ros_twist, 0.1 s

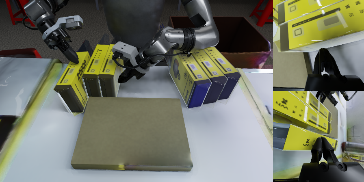R 177 -163 115, 42 64 -65, 79 10 61, 0. L 182 -34 45, -7 -64 -76, -94 30 -17, 0. Camera 603 29 433, -69 -2 -72, -3 100 0

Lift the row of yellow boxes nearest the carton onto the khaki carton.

right_twist: {linear: {x: 0.000, y: 0.000, z: 0.000}, angular: {x: 0.00, y: 0.00, z: 0.00}}
right_gripper: {position: 0.000}
left_twist: {linear: {x: 0.000, y: 0.000, z: 0.000}, angular: {x: 0.00, y: 0.00, z: 0.00}}
left_gripper: {position: 0.000}
